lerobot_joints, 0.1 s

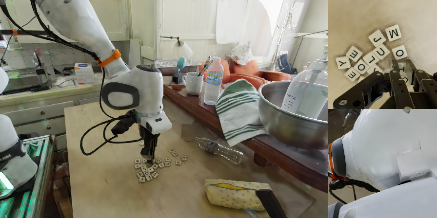R joints -8 15 -10 -140 7 155 14, 463 -154 18, 1 0 -100, 62 78 0, 17. Camera 300 -608 472, 38 81 -45, 91 -42 1
{"j1.pos": -8.0, "j2.pos": 14.5, "j3.pos": -9.8, "j4.pos": -139.8, "j5.pos": 6.6, "j6.pos": 154.7, "j7.pos": 14.3, "grip.pos": 19}

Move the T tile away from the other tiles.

{"j1.pos": -2.2, "j2.pos": 8.2, "j3.pos": -11.8, "j4.pos": -142.9, "j5.pos": 4.2, "j6.pos": 151.3, "j7.pos": 38.2, "grip.pos": 0}
